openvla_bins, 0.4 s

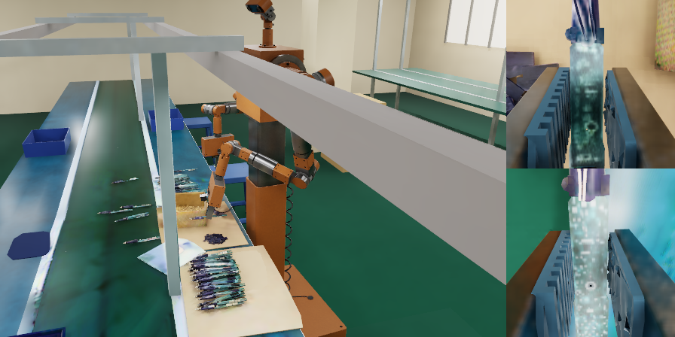R -173 -8 2244, 0 94 35, -90 16 -42, 13. L -179 187 1810, -27 92 30, -14 -34 93, 14. Base. Camera 878, 0 -94 -34

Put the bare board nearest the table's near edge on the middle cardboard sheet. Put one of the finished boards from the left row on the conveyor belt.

137 134 51 129 135 131 0 74 142 84 129 112 122 0 128 128 128
